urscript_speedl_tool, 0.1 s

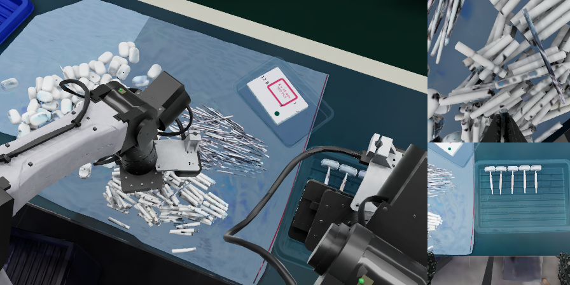R 166 578 157, 19 88 44, 92 -1 -38, 94. L -119 834 302, -1 100 0, 16 0 -99, 5. Camera 890, 0 91 41, 100 0 0

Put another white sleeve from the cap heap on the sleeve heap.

speedl(in_tool([0.000, 0.000, 0.000, 0.00, 0.00, 0.00]), a=5) # right
rq_move(0) # right
speedl(in_tool([0.000, 0.000, 0.000, 0.00, 0.00, 0.00]), a=5) # left
rq_move(251) # left
